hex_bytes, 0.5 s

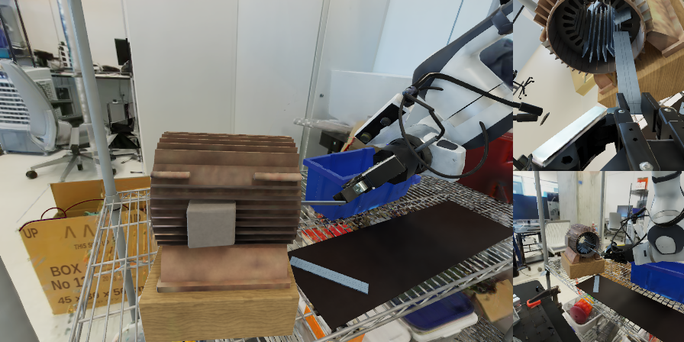R 169 211 379, -82 32 -48, -13 70 70, 22. Camera 365, 3 42 91, 100 -7 0

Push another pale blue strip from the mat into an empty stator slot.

7FB7FF804800800800FFF
